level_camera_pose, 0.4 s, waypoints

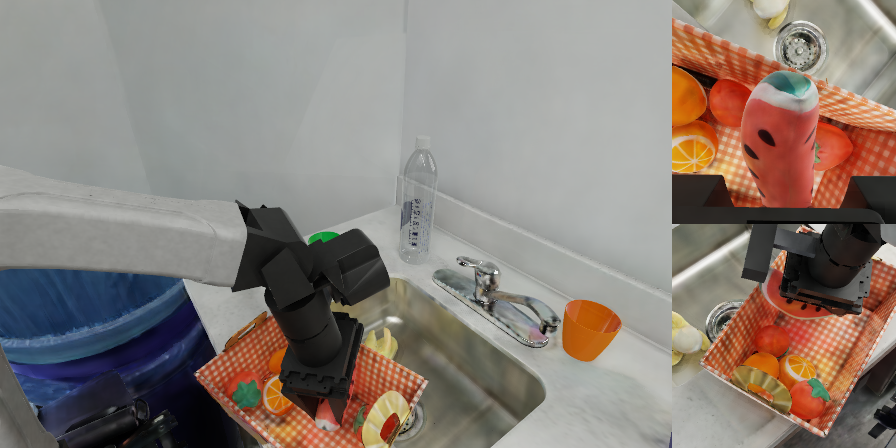R -27 431 286, 19 96 18, 95 -13 -29, 26. Camera 515, -2 49 87, 100 4 0
R493608321519596518595487471026

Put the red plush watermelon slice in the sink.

R502588331517597518598485488019
